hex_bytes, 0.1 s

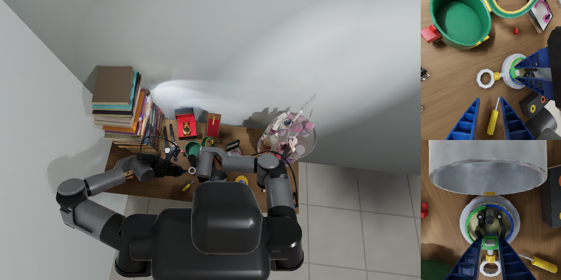R -20 1203 213, 0 100 -1, -29 -1 -96, 21. L -127 1154 222, 56 81 15, 79 -48 -38, 27. Camera 1239, 1 95 32, 100 -1 0

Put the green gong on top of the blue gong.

800800800800800800E58800800800800800800BDD
